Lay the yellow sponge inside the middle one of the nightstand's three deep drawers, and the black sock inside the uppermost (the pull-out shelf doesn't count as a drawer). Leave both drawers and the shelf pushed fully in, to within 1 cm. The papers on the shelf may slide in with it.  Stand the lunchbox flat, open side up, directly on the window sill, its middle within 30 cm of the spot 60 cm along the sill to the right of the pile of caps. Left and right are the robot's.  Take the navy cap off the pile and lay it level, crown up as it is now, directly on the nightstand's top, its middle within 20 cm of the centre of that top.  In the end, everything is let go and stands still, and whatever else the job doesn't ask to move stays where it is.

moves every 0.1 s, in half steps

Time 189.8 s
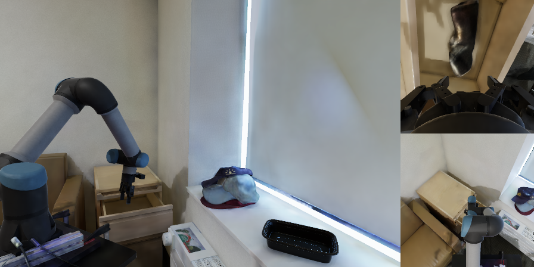C507 R397645562489597480564491423084

R504494501
R502496500
hold
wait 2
R507500495502502500500
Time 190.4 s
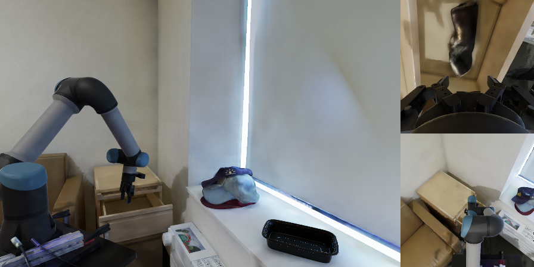C507 R398645562490598481563492423084

R512500490506504501500
R530498478514508503482
R542496470520510502482
R556494459526514504465
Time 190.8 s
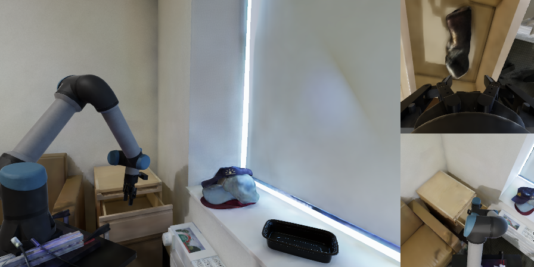C507 R404644558487599490559499420068

R559496456530516505478
R564494453532516505465
R564494453532516503479
R564494453530516503465
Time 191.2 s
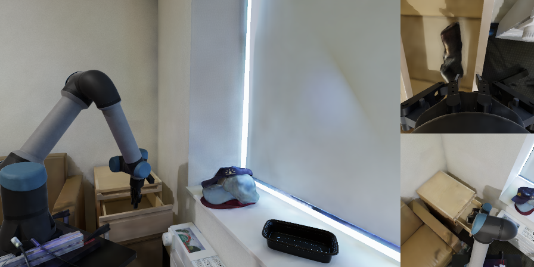C507 R415643550485598511551517415033

R562496452532516505479
R557504455528514504470
R553510457526512504484
R534536469514508501486
